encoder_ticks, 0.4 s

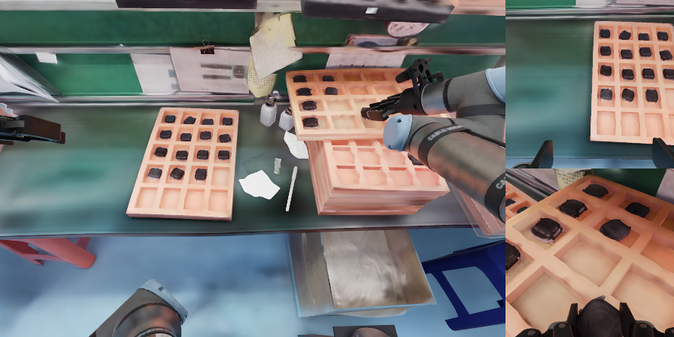R joints -96 -101 -111 -24 118 -35, 628 -377 253, 55 42 -73, 61 -79 1, 42. L joints -43 -53 -111 -85 70 42, 378 371 428, 49 0 -87, 1 -100 0, 88. Camera 83 1 774, 54 -3 -84, -3 -100 2
957,899,791,1773,3392,1645,42,1555,1442,787,1085,2839,2526,88

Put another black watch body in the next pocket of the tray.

1063,839,839,1875,3292,1820,2,1555,1442,787,1085,2839,2526,88
